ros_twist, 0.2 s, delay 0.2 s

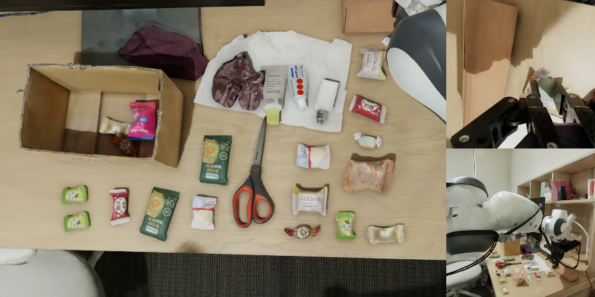R 757 -94 76, 5 4 -100, -100 -2 -5, 22. Camera 469 132 868, 19 12 -97, -14 -98 -15

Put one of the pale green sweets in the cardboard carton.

twist: {linear: {x: -0.005, y: 0.033, z: 0.031}, angular: {x: 0.02, y: -0.01, z: -0.02}}
gripper: {position: 0.022}
